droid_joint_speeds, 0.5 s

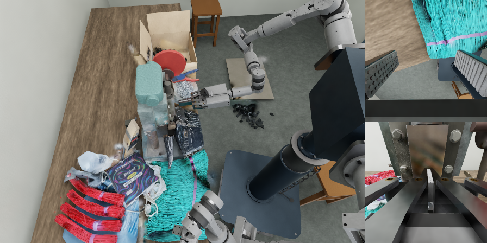R joints -47 83 23 -117 -33 85 79, 518 -50 231, 93 32 -18, 32 -95 -1, 0. L joints 44 92 -99 -108 -23 149 -28, 370 434 140, -2 -1 -100, -2 -100 1, 81. Camera 380 483 950, 13 -52 -85, -97 -24 -1

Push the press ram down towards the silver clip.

[0.03, 0.00, -0.07, -0.02, -0.01, 0.07, 0.06, 0.50, 0.00, 0.00, 0.00, 0.00, 0.00, 0.00, 0.00, 0.00]
